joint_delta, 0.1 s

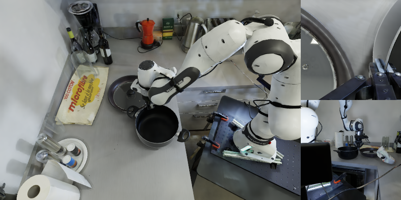R joints 4 25 4 -119 -3 143 -39, 575 88 88, -3 0 -100, -76 65 2, 4. Camera 319 554 921, 27 -51 -82, -89 -47 0

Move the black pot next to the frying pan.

R506504497501494519507496
